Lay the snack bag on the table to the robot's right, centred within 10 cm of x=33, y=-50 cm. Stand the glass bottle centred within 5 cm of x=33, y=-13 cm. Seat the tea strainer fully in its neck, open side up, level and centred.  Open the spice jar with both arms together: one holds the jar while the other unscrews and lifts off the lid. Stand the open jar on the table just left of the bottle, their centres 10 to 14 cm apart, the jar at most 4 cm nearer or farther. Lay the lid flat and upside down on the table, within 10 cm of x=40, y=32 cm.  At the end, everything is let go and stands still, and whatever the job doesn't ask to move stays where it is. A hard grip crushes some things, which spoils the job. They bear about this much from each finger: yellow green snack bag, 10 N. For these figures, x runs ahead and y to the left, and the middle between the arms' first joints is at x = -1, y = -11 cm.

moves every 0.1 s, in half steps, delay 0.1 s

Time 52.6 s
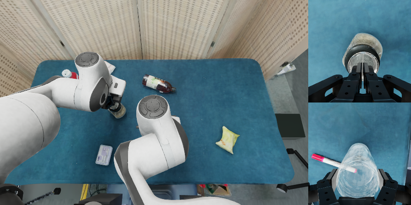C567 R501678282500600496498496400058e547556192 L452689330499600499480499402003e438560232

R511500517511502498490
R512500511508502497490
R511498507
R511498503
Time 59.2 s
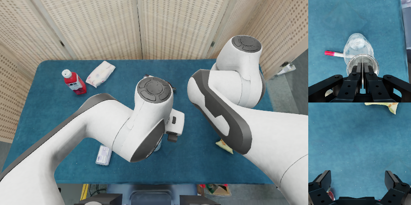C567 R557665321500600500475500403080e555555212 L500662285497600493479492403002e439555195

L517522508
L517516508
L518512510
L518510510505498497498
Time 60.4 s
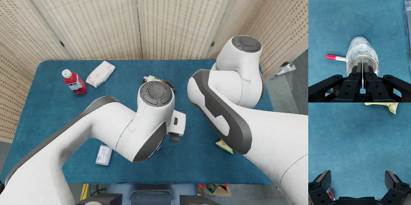C567 R557665321500600500475500403080e555555212 L503665286499600494480494402002e440555198

hold
hold
hold
hold
L497498499
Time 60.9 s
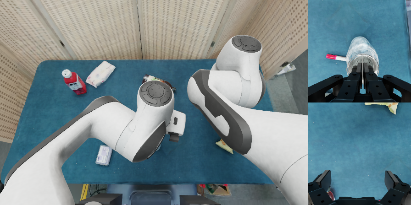C567 R557665321500600500475500403080e555555212 L502665286499600494480494402002e440555198

L499500498
L499506498
L499512498
L499514498
L498518497
L499524498
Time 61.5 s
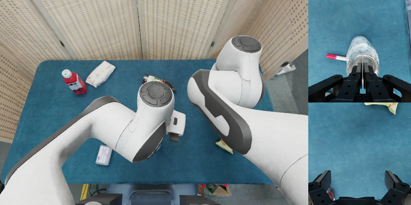C567 R557665321500600499475499403080e555555212 L502665286499600494480494402002e440555198

L499524498
L500526500
L502528499
L502526499
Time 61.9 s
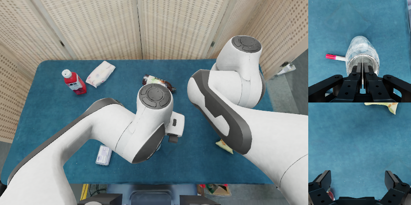C567 R557665321500600499475499403080e555555212 L502668286499600495480495402002e440555198

L502526499
L502528499
L502526499
L502526499
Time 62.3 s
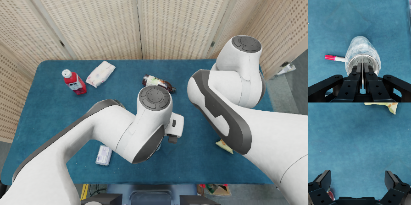C567 R557665321500600499475499403080e555555212 L502670286499600495480494402002e440555200

L502528499
L502526499
L502526499
L502528499
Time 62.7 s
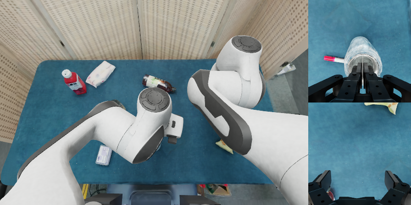C567 R557665321500600499475500403080e555555212 L502672286499600495479494402002e441555201

L502526499
L502528499
L502528499
L502526499
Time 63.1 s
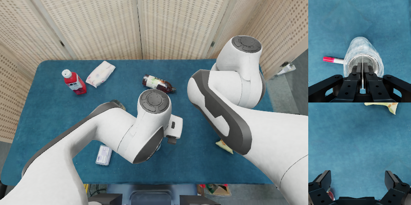C567 R557665321500600499475500403080e555555212 L502675286499600495479494402002e441555203

L502520499
L502516499
L502512499
L502512499
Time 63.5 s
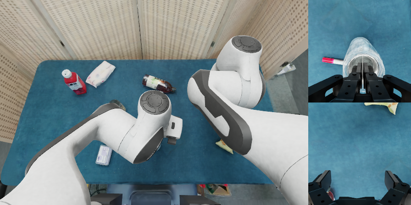C567 R557665321500600499475500403080e555555212 L502676286499600495479494402002e442555204

L502512499
L502512499
L500512500
L500500500
hold
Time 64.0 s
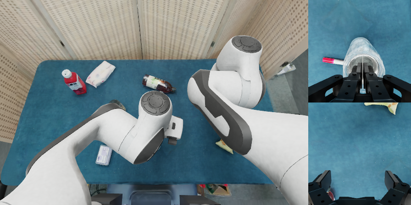C567 R557665321500600499475500403080e555555212 L502676286499600495479495402002e442555204

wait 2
L500500500500500500514
L500500500500500500505
hold
L498498501500500500495
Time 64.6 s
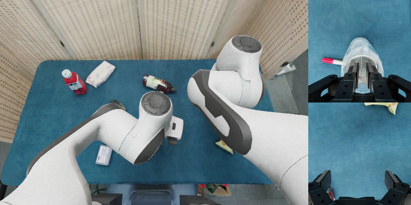C567 R557665321500600499475500403080e555555212 L502677286498600495479495402007e442555204

hold
hold
hold
hold
